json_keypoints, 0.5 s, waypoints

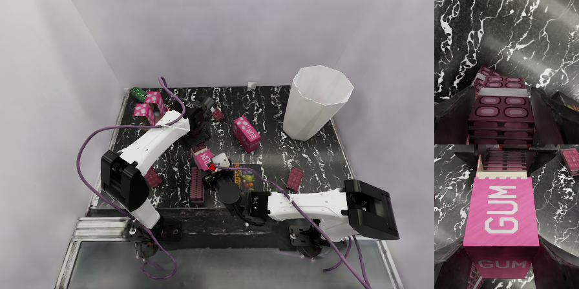R 191 97 203, 85 51 -14, 52 -85 0, 54. L 301 162 174, 34 22 -92, 53 -85 -1, 58. Camera -103 45 850, 51 4 -86, 3 -100 -2
{"right": {"points": [89.2, 35.1, 219.9, 171.6, 128.2, 202.6, 209.9, 65.1, 202.9]}, "left": {"points": [260.6, 135.7, 283.6, 321.2, 129.4, 173.2, 280.4, 195.4, 174.3]}}

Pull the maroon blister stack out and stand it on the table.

{"right": {"points": [88.5, 35.5, 219.4, 181.6, 111.1, 202.1, 199.0, 82.1, 202.2]}, "left": {"points": [263.2, 137.5, 287.9, 307.1, 152.1, 176.5, 295.3, 172.0, 176.9]}}
